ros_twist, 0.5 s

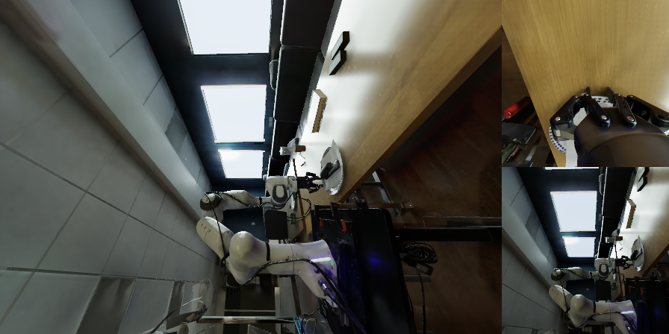R 365 255 12, 1 -1 -100, 96 29 0, 44. Camera 184 -760 414, 27 96 3, 0 3 -100

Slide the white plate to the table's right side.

twist: {linear: {x: 0.034, y: -0.107, z: 0.001}, angular: {x: 0.00, y: 0.00, z: 0.00}}
gripper: {position: 0.045}
